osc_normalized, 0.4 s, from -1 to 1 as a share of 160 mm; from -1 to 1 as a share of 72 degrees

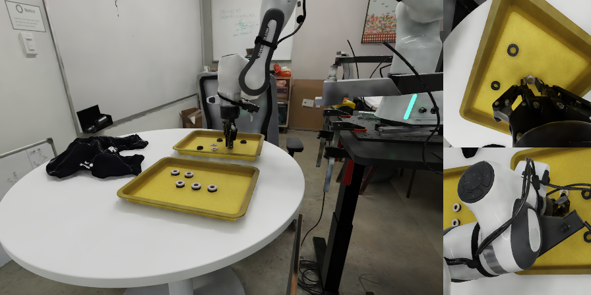R 574 4 15, 0 0 -100, -46 89 0, 26. Camera 403 872 342, 21 -91 -36, -97 -22 -1

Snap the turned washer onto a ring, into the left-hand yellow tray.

[-0.077, -0.118, 0.220, -0.002, -0.004, 0.002, 1.00]
